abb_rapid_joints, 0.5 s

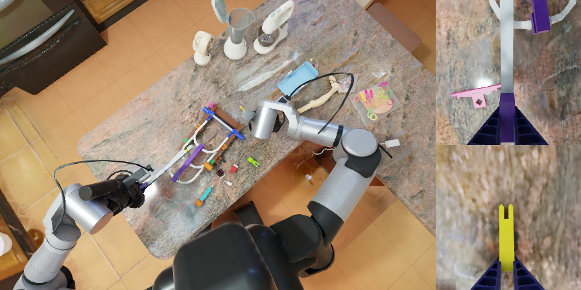R joints -59 -79 62 -108 -62 83 29, 372 -402 16, 15 -39 -91, -94 -35 0, 13. L joints -58 71 -33 -122 92 89 101, 330 166 131, 8 -28 -96, -96 -27 0, 14. Camera 223 -84 960, 15 -7 -99, -43 -90 0
T_ROB_R: MoveAbsJ [-59.3,-79.0,62.2,-107.8,-62.4,83.2,28.9], vmax, fine, tool0;
T_ROB_R: g_MoveTo 12.9;
T_ROB_L: MoveAbsJ [-57.9,71.4,-32.9,-121.9,91.8,89.1,101.4], vmax, fine, tool0;
T_ROB_L: g_MoveTo 13.9;

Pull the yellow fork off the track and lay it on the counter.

T_ROB_R: MoveAbsJ [-58.9,-78.9,62.3,-108.0,-62.0,83.0,29.0], vmax, fine, tool0;
T_ROB_R: g_MoveTo 26.7;
T_ROB_L: g_MoveTo 0.0;
